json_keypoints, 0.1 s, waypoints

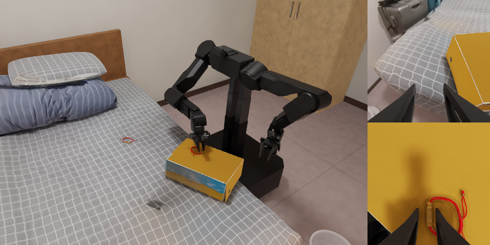R 355 210 137, 10 33 -94, 95 -32 -1, 23. L 153 472 173, 85 37 -38, 39 -92 -2, 39. Camera 1067 1112 1097, -46 -69 -56, -83 55 0
{"right": {"points": [342.4, 170.7, 249.8, 334.0, 217.2, 137.4, 375.0, 203.5, 137.0]}, "left": {"points": [50.8, 427.5, 218.2, 164.3, 444.7, 172.3, 141.0, 499.3, 173.7]}}

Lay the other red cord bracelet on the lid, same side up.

{"right": {"points": [344.8, 173.7, 253.1, 337.1, 219.5, 140.3, 379.0, 205.4, 140.3]}, "left": {"points": [51.3, 426.3, 217.3, 165.1, 443.8, 172.1, 141.6, 498.7, 173.7]}}
